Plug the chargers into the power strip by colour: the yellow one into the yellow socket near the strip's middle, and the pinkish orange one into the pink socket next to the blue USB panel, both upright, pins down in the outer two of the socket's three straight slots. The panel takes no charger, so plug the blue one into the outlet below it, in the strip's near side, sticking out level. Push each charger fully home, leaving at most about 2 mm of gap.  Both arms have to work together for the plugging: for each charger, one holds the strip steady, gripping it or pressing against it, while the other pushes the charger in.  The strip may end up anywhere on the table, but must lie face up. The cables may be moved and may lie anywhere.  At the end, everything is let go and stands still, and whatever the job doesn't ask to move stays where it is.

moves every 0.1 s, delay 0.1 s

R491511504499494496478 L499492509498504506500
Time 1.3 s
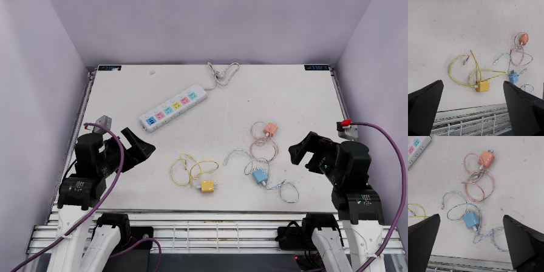C559 R567689348486545588592539495084 L446690348532553579579439508083

R482522507497489491478 L498483519497508512500
R473533508497484487484 L498476530496513518500
R472534511498483484500 L498471537497516521500
R475530510502485483500 L497475538498518522500
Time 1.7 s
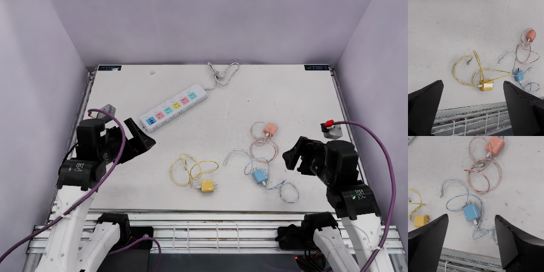C559 R559699347475554580594532508062 L446686356532562572586449506083

R476525510506485483500 L498479537498519522500
R475523508508485483500 L498485539498520522500
R475523506508485484500 L498490540498521521500
R484512507508491488500 L498491526500516516500
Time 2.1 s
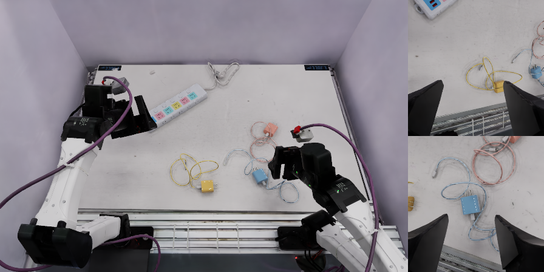C559 R550710346469559574595516527062 L446683370530573561594466494083

R485511505509492489500 L498495526500516515500
R484511503510491489500 L500497528499517515500
R485509502509492491500 L501494526500515512500
R491505504506495494500 L501501532499516512500
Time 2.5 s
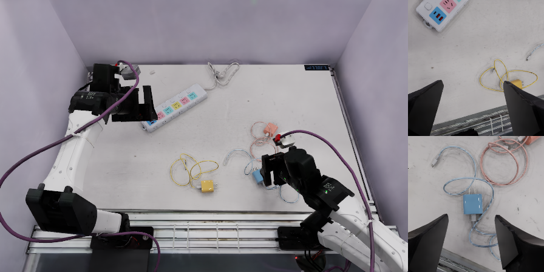C559 R544716344466561572592505540062 L446684380529578555596478481083

R499497509506500498500 L501507530498517513500
R501493509506502500500 L501501527499516511500
R501494508505502501500 L502507530499517511500
R501495507504502501500 L502511529498518512500
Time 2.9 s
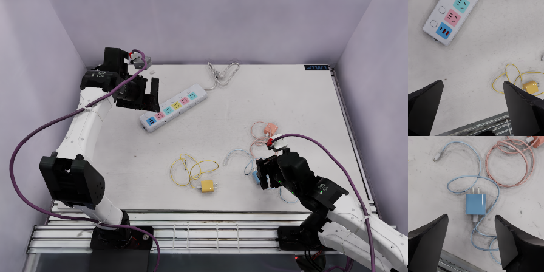C559 R543716345466560572591502541062 L446688390528583548594486469083

R501495506504502501500 L502508526499516510500
R501496505504502500500 L503513528498517511500
R501497504 L503518526497518511500
R501499502 L503514525498517510500
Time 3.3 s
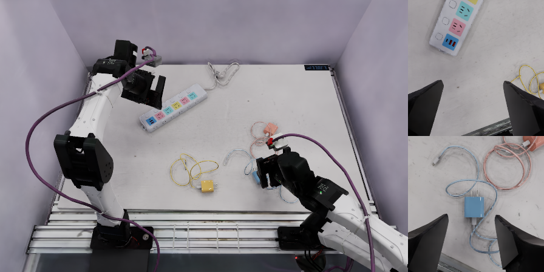C559 R544716346467558575592501540062 L446694399526588541590494456083

L504520525497518509500
L503524523496519509500
L503520522497518509500
L504525521497518509500
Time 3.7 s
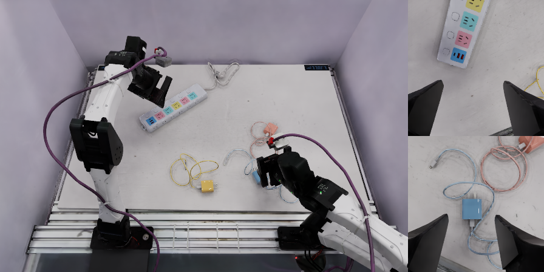C559 R544715347468557575592500539062 L447703409525591533582499443083

L504527518496518508500
L504526516497518507500
L502516510498514505500
L502513506498512505500
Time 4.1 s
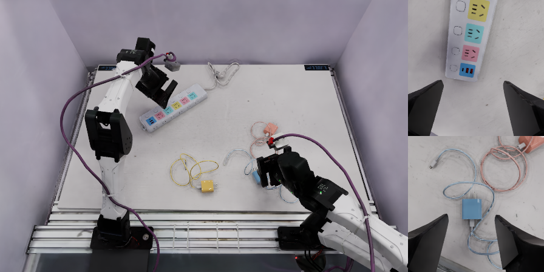C559 R544715347468557575592500539062 L448713415523594526573501432083

L502509505499511504500
L504508507499510503500
L503510505498509503500
L503510503498508503500
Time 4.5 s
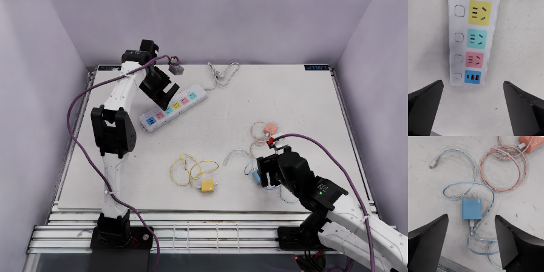C559 R544715347468557575592500539062 L449717417522595523568502426083

L502507501498507502500
L503504500499507502500
L503502501499506501500
L503503502499506502500
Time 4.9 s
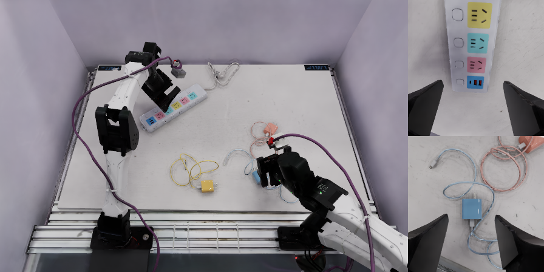C559 R544715347468557575592500539062 L449721418521596520564502423083

L503503502499506501500
L503501500499505501500
L502499497499504501500
L502496497
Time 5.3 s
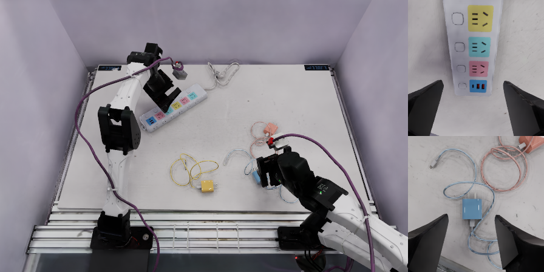C559 R544715347468557575592500539062 L449723419520596519562502421083

L503495498
L503495498
L503495498
L502495498
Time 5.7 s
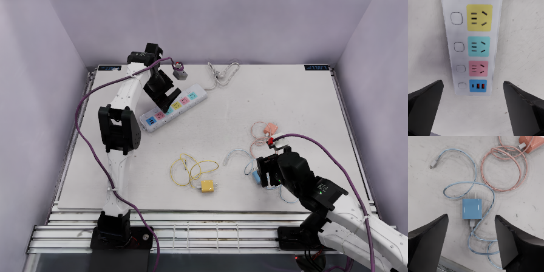C559 R544715347468557575592500539062 L449722419520596519561503421083

L501497498
L501499498
hold
hold
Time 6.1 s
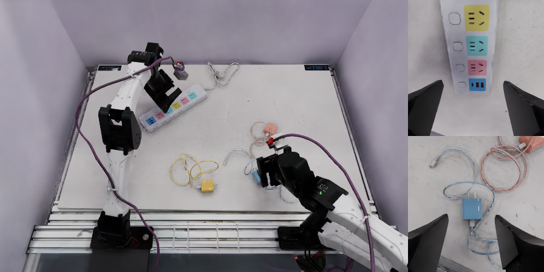C559 R544716347468558575592500539062 L449722418520596518560503420083

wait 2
R496514503 L500510503499499500500
R493528506 L500521505497499500500
R492530508 L500525506497499500500
R490529511502499503500 L500532507496499500500
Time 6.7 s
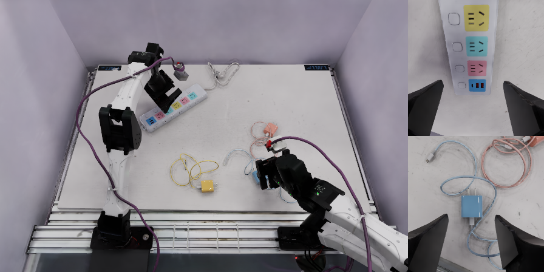C559 R544725346470562572592498540062 L449724419520597517560502420083

R488520513505500505500 L500532507497499500500
R488517514506500507500 L500528509498499500500
R489507513507500507500 L500519509
R490502515507500507500 L500511508
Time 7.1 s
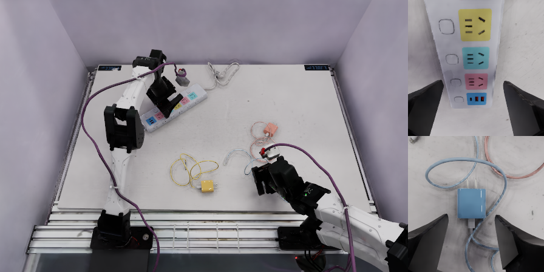C559 R544736346470565570591498540062 L449733419519597512560498420083

R491500514507500507500 L500504506
R493501514506500506500 L499501506
R496502512506501505500 L499501506
R497501512505501504500 L499501506
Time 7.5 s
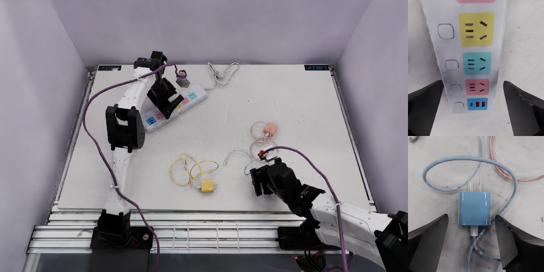C559 R543740347468563571591499541062 L449734420519598512560498420083

R496499512506501504500 L500501505
R497499512505501504500 L500501504
R498500511505501504500 L500501502
R498499510505501504500 L500502501
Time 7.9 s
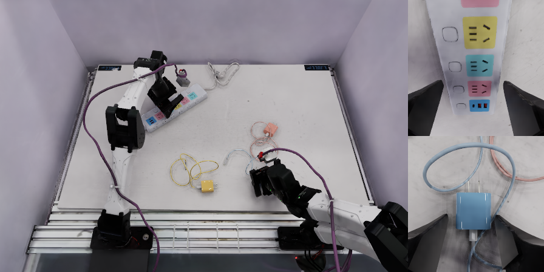C559 R543742348468562572591500541062 L450734421519597514560499420083

R497496509504501503500 L500502499
R499496507503501502500 L500502499
R500497506 L500502499
R500497505 L500502499
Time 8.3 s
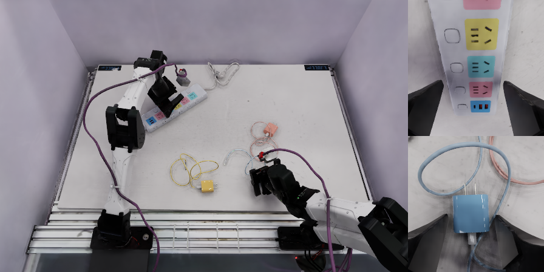C559 R542742348467560573591500541062 L450734421519597514560499420083

R500496505
R500497504
R500497504 L500498499
R499497503 L500498499
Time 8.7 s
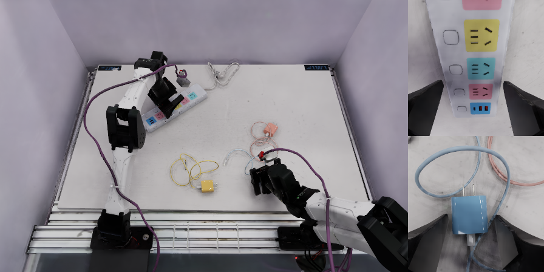C559 R542742349467559574592500540062 L450735421519597513560499420083

R499498502 L500498499
L500498499
L500498499
L500498499
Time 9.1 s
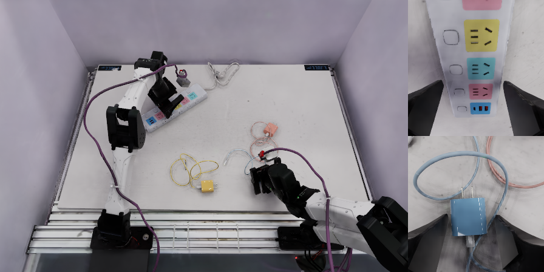C559 R542741350467558574592500540062 L450735421519597513560499420083

L500498499
L501498499
L501498499
L500498499
L500498499
hold
L501498500
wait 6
R498500500500496500500 L500503500
R496500501500492500500 L500509499498500500500
R496500501500493500460 L499514499499500500500
R496499501501495501460 L498518500501499500500
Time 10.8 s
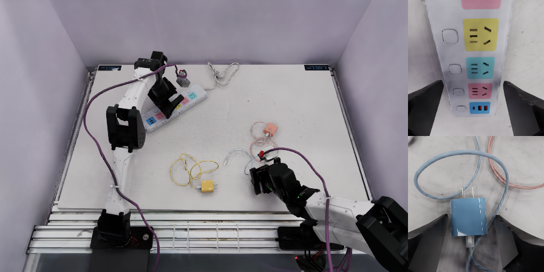C559 R542742350465559573590500543053 L450735421519597513560499420083

R499484495501497501460 L498520499
R502471491501498501460 L499514501
R505462488501499501460 L500502505503500499500
R505469489500499500460 L500495506504500499500
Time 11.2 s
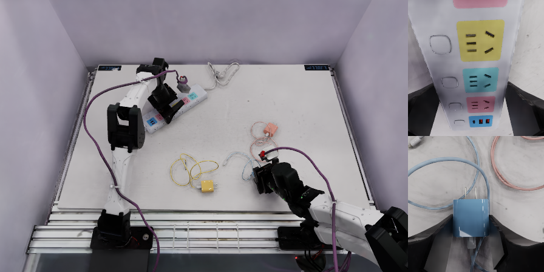C559 R541733350461554575589502545043 L449742419518598510560497420083

R508484486495500496490 L500495504503500499479
R509495484492500494490 L499495504503500499479
R507493487493500495490 L499495503503500499482
R505487491497500497490 L499495503503500499482
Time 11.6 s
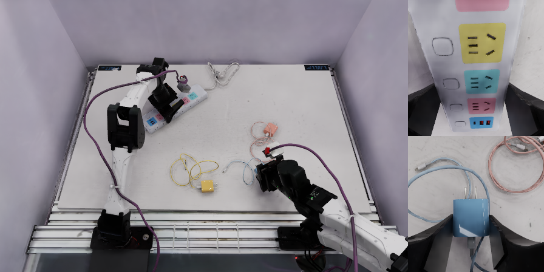C559 R543728347462557573589501546043 L450742420519598511560497420080

R504485494 L499495503503500499482
R503488495 L499495504
R503489496 L499496503
R502488497 L499496503
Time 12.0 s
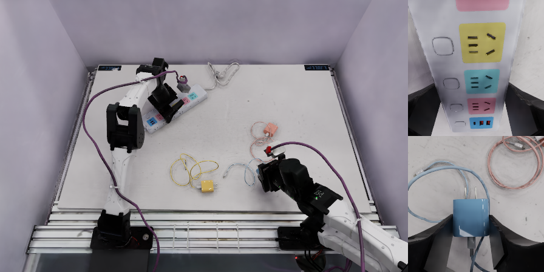C559 R544725345462558572589501546043 L450742419519597512560498420080

R502487497 L499496503
R501487498 L500496503
R501490498 L500496503
R500493499 L500496502
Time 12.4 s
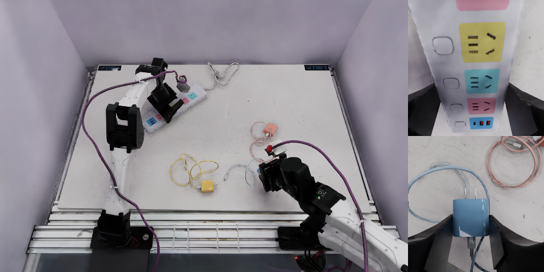C559 R544723345462558572589501546043 L449742420519597512561498421080

R500494500 L501496502
R500494500 L501496502
R500493501 L501497502
R500492501 L501497502
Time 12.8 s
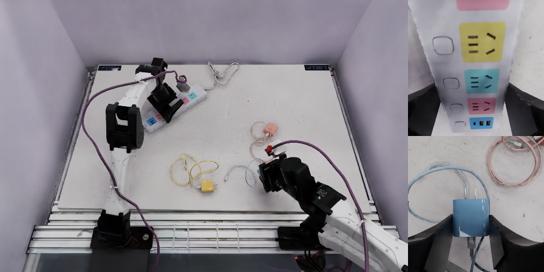C559 R544723344462559571588500547043 L449742420519597512561498421080

R500493501 L501496502
R500495501 L501497502
R501498501 L501497502
L501497501
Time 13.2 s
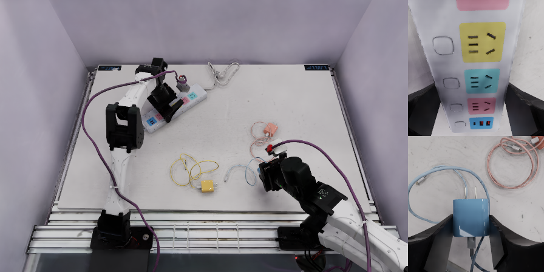C559 R544721345462558572589500546043 L449742420519597512561498421080

L501497502
L501497501
L500498501
hold
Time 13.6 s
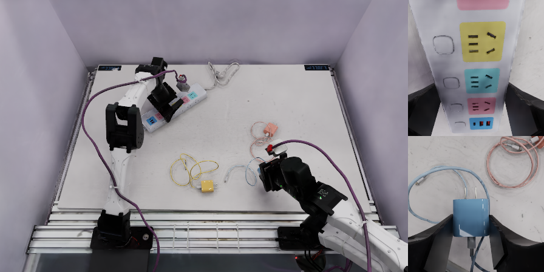C559 R544721345462558572589500546043 L449741420520597513561499421080

hold
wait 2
R491489505499496500490 L495501494499495500490
R483477511499492500490 L490500488499491500490
R475466516499489500490 L485501482499487500490
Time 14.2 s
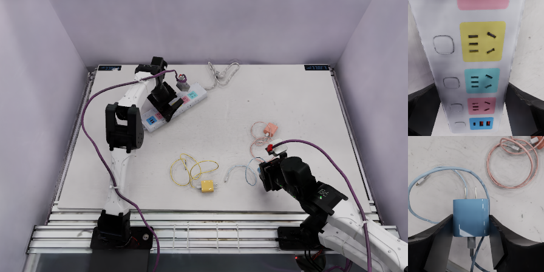C559 R543718346461557572588501547043 L449740420520597514562499421080

R480476512499490499490 L486503485499488501490
R479480511499488499490 L484505487500486501490
R479482511498486498490 L484509488500484501490
R474474516499485498490 L481513481499482502490
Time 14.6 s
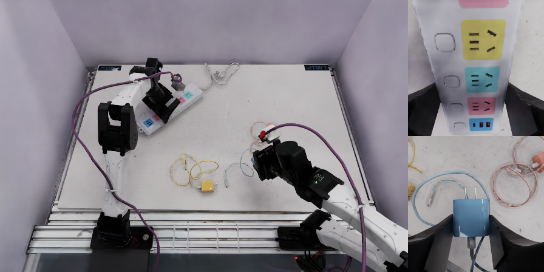C559 R536710351456558568584501554043 L446738415520597517569498428080

R478479513500487499490 L483511485498485502490
R478484512499486499490 L481509487499484503490
R478485513499486499490 L480509487500483503490
R472479521499484499490 L478511481499481503490
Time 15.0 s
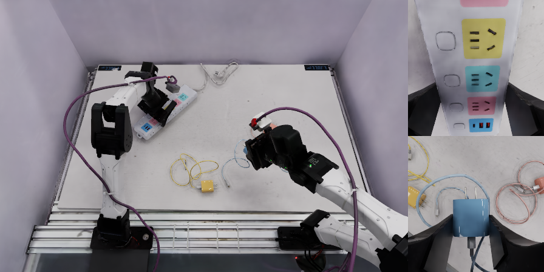C559 R530702357450559563579501562043 L443738410518597519577498436080

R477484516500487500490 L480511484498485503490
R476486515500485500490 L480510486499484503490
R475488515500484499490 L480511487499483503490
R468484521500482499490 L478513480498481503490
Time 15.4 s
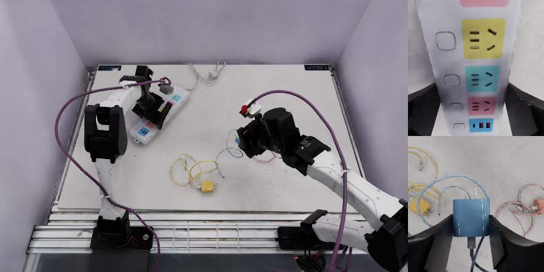C559 R522696363444559558572501569043 L439737406515596521584498446080

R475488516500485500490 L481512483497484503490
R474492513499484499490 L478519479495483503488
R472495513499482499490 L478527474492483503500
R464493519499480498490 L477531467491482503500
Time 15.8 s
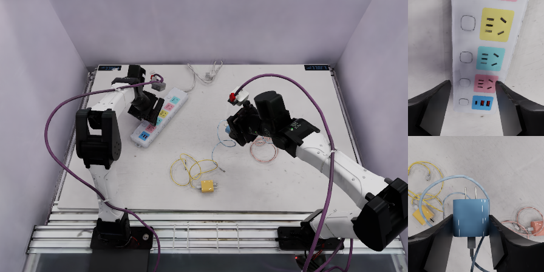C559 R514691370438559551563500578043 L435733404513595528591500458062

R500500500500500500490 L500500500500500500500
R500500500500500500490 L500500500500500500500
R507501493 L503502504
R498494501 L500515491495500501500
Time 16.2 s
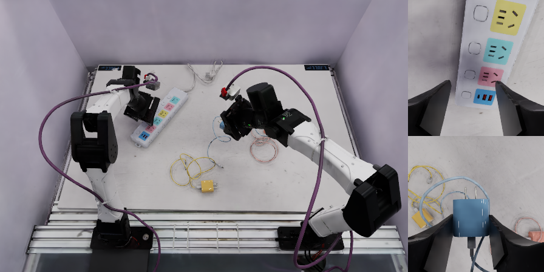C559 R512691373437560549561499580043 L433728405513593534593501462062

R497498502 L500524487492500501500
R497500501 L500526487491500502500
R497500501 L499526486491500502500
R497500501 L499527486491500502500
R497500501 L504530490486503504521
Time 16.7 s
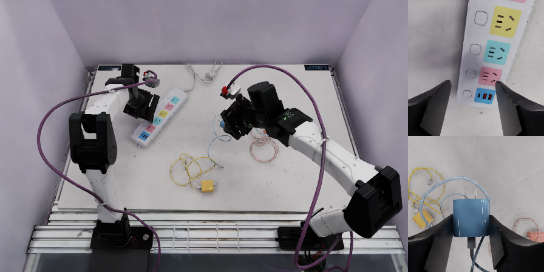C559 R512691373437560549561499580043 L433728405514593535592501462062

R497500501 L508532495481506506521
R498499501 L508528498482506506516
R498498501 L508521499484508507500
R498498500 L504514493485508508500
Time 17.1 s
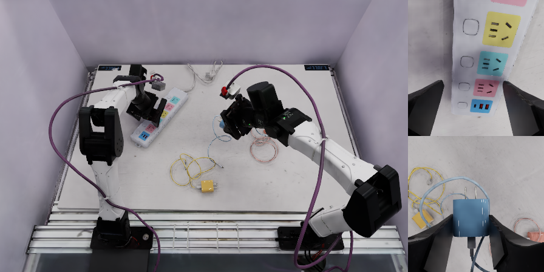C559 R511691373437560549561499580043 L437735406513597521590497457082

R498498500 L503511495485508508500
L501512494487506507500
L501514489487506507500
L500514486487506507500
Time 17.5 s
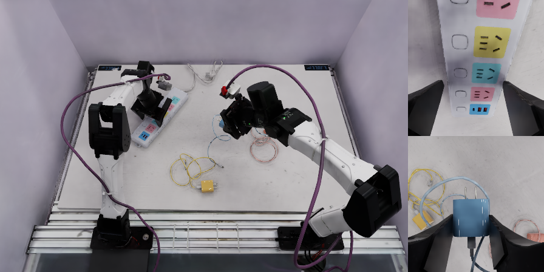C559 R511691373436559549560499580043 L439737407510599512588497452082

L501513489487506507500
L502514491487507507500
L501514490488506507500
L499512489490504506500
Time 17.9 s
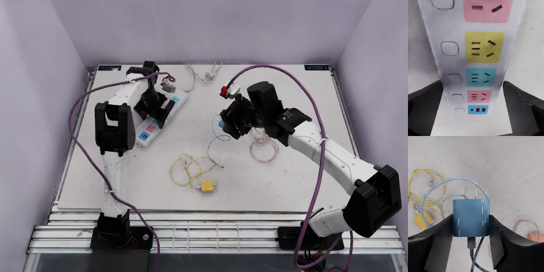C559 R511691373436559549560500580043 L441738408507600506585497448082

L497509488492503505500
L497507489493502504500
L497507490494502503500
L497507491494501503500
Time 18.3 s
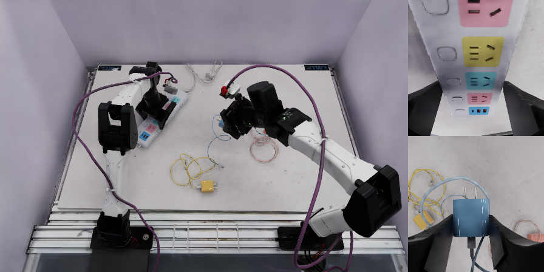C559 R511690373436559549560499580043 L440739407505600503585498447082

L498507493495501502500
L499506494496501502500
L499503497
hold
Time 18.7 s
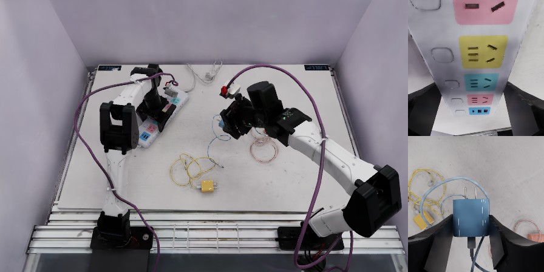C559 R511690373436559549560499580043 L440741405502600498584497446082

hold
hold
hold
hold
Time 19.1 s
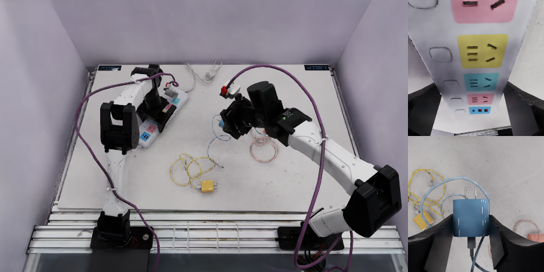C559 R511690373436559549560499580043 L440741404502600498584497446082

L502500504
L504501506
L505503508
L505504506
L503503503500499500480
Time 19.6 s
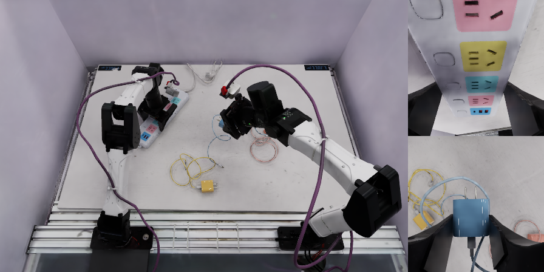C559 R511690373436559549560499580043 L441741406502600499584497445082

L501502501500499500480
L500501500500499499483
L500501500500499499483
L500501500500499499483
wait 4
L501497501
L501494501
L495494495501495499490
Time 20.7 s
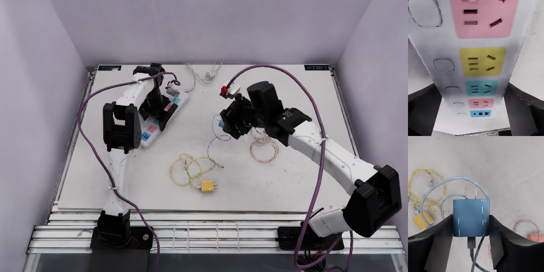C559 R511690373436559549560499580043 L441741407502600498583497445080

L488494489501489500490
R487500506499494499490 L484494484501485500490
R473500512499487498490 L479494482500482500490
R469500513499485497490 L478494486501483500490
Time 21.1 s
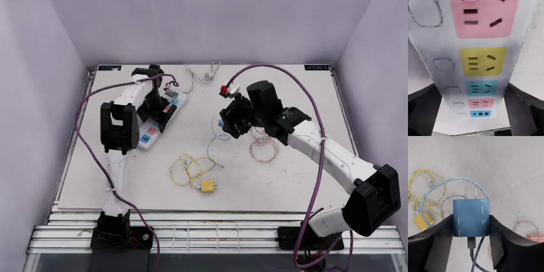C559 R508689376434559547558499581043 L440741403503600498587496451080

R465506510498481497490 L477494487501483501490
R463509504497479496490 L477494486501482501490
R464507501497479497490 L480493488501484501490
R462512501497478498490 L479493487501483501490
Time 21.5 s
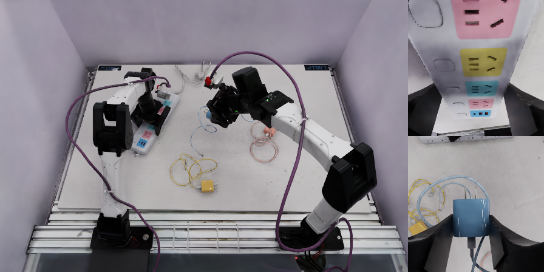C559 R497690383429560537545498589043 L435741399503600498592496462080

R463516499497477498490 L478493486502482501490
R466515498497479498490 L479493487502483501490
R464518496497478499490 L478492486502483501490
R463521493496477499490 L478492488502483501490
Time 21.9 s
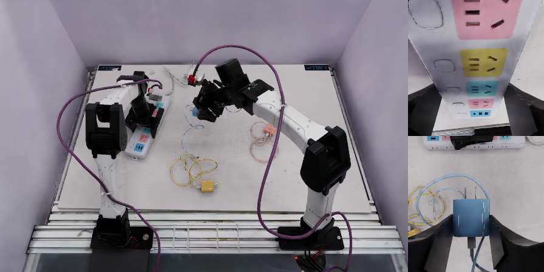C559 R486694388425561524528498596043 L430741395504600498596496474080

R465520493496478500490 L480492488502484501490
R464524490496480500490 L480492488502484502490
R465529485496481500490 L480491488502484502490
R464529483496482500490 L480491488503484502490
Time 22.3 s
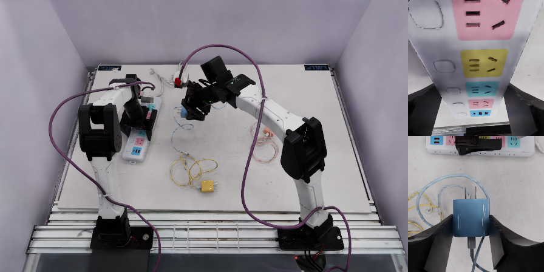C559 R475700390421561510512499599043 L426741391504600497599495485080

R462529480496484501490 L479491488503483502490
R463530478496487501490 L478491488503483502490
R465531476496489500490 L479491489503483502490
R463527475498492501490 L483491493503487502490
